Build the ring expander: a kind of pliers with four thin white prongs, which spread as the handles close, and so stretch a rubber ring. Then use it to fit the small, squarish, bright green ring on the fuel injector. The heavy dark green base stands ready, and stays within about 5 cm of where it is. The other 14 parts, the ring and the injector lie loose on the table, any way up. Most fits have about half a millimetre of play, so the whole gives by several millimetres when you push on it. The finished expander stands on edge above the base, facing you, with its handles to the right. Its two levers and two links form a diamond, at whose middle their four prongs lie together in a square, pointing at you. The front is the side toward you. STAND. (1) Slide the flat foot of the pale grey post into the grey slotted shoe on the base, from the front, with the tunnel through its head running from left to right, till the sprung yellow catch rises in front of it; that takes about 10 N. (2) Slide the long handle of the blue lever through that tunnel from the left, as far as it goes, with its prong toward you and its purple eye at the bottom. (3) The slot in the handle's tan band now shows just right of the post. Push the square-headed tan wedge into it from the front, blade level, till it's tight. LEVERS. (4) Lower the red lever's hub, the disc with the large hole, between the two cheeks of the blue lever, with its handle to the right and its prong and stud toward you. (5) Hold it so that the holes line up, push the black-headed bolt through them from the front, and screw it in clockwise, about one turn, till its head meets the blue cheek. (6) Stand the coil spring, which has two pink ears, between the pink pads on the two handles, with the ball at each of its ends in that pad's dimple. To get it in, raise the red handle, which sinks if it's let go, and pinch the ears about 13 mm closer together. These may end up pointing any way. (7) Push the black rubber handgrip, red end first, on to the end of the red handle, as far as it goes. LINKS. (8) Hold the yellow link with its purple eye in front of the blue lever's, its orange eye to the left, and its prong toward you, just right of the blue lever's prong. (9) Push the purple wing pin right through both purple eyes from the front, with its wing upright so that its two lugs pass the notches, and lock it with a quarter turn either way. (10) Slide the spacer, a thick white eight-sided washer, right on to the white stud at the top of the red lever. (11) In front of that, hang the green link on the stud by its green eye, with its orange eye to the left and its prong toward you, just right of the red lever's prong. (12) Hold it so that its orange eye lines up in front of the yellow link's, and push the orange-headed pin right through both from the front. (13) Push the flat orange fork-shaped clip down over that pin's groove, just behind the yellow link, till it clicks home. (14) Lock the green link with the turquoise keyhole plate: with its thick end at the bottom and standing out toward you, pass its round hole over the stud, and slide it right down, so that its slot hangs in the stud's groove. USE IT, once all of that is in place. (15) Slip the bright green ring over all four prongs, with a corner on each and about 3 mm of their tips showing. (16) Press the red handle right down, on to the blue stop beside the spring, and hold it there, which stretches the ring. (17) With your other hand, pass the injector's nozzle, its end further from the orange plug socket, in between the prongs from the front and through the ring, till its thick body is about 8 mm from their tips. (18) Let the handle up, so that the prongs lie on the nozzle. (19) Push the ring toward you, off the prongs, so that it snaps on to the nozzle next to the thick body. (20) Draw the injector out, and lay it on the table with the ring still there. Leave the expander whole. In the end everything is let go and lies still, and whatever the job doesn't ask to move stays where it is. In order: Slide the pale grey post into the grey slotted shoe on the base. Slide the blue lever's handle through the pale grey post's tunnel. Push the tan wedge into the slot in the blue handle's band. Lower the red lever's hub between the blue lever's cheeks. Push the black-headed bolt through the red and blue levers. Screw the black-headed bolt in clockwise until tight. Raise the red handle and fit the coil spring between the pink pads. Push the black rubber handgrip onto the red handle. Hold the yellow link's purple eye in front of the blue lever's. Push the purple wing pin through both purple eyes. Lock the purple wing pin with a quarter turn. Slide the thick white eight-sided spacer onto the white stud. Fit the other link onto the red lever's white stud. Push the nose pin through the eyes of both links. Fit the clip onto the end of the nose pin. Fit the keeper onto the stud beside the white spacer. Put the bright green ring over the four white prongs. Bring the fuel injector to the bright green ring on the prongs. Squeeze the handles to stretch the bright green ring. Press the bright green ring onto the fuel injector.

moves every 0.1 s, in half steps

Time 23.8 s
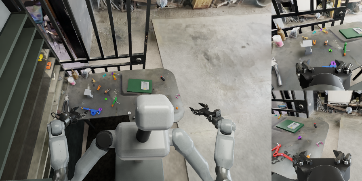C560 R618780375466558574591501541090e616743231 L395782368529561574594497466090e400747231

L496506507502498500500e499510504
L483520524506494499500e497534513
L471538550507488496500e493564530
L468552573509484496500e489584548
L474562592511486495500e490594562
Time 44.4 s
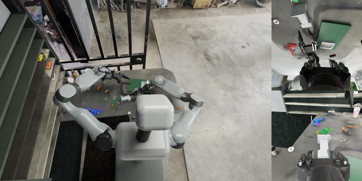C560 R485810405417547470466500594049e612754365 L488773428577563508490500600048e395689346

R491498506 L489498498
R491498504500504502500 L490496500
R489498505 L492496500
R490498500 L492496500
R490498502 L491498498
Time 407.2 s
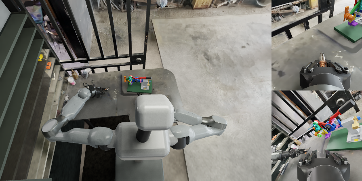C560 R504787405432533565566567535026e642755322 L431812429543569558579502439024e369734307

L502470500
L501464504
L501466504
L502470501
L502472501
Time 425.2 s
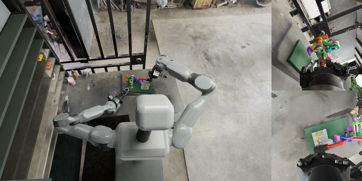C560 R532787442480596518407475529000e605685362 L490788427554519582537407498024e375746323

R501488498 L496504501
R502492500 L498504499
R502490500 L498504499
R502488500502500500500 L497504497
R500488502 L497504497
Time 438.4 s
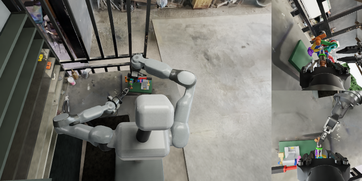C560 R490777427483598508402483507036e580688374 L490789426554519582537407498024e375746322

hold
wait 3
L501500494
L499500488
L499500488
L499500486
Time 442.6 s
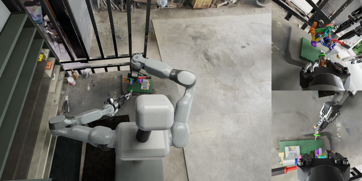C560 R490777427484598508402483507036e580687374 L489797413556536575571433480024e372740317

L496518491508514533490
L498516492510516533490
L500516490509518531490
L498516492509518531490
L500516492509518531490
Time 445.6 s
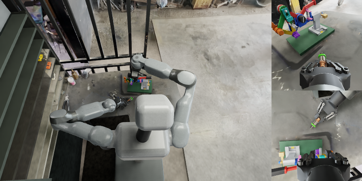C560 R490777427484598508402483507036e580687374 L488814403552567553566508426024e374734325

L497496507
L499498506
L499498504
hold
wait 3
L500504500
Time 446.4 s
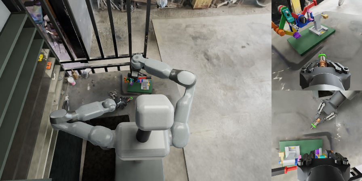C560 R490777427484598508402483507036e580687374 L488813403552566554567508426024e374734326

L500508500
L500512500
L500512498
L500512498
L500510498498502500490
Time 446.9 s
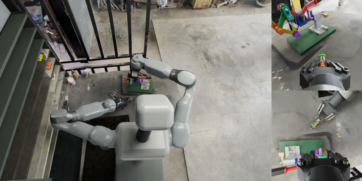C560 R490777427484598508402483507036e580687374 L488815403552566554567508426024e374735326

L500510498
L500510500
L502512500e502490510
L501510498e502490510
L498506499
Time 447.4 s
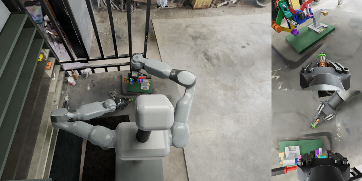C560 R490777427484598508402483507036e580687374 L488818403552567553566508425024e375734328

hold
hold
hold
L498502500500500502515
L498502500500500500515
L500502500500500500513
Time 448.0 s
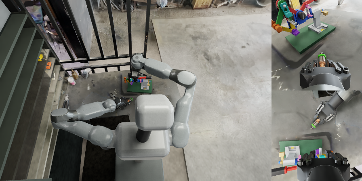C560 R490777427484598508402483507036e580687374 L488818404552567553566508426035e375734327

hold
hold
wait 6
R507486494 L491482490
R516470490 L483464481
R524456488 L480446476
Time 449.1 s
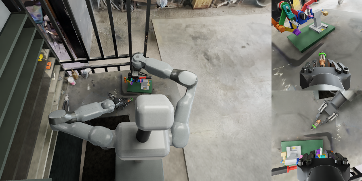C560 R492773426484598508402483507036e581686372 L485814401551567553566508426038e373732323

R528450487e522462470 L480438474
R519466492e511464475 L486454483
R512484499 L496474493
R507496496 L499488496
R505498495 L499488496
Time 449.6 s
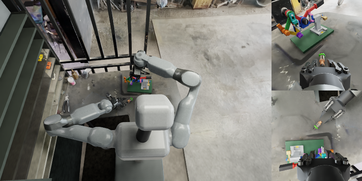C560 R495767424483598508402483507036e584680369 L482807398551567553566508426038e371730315

R505496497 L499486496
R505496497e496484491 L499486496
R505496497e495482489 L497488497
R506496499 L497488497e499486494
R503496497 L497486497e499486494
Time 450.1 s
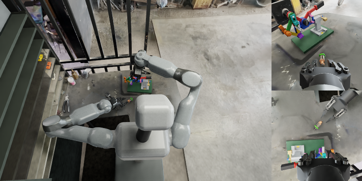C560 R496766424483598508402483507036e584678367 L481805397551567553566508426038e370729313

R503498497 L499488496
R503496497 L499490496
R503498497 L499492496
L500492498
Re497492495 L501494498
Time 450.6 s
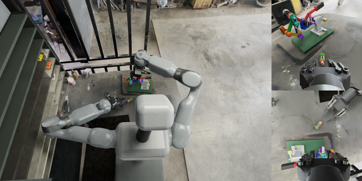C560 R496766424483598508402483507036e584678367 L480804396551567553566508426038e370728311

Re497492495 L502496500
L502496500
L502496500
L502496500
hold
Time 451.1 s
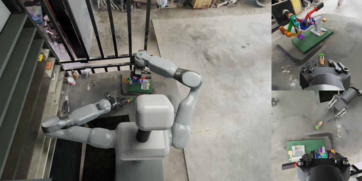C560 R496766424484598508402483507036e584677366 L481803396552567553566508426038e370728311

hold
hold
hold
hold
hold
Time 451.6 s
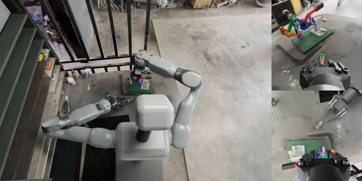C560 R496766424484598508402483507036e583677366 L481803396552567553566508426038e370728311

hold
hold
hold
hold
hold
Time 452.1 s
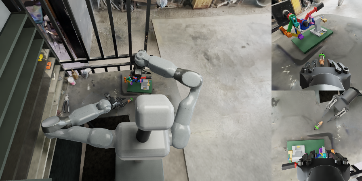C560 R496766424484598508402483507036e583677366 L481803396552567553566508426038e370728311

done
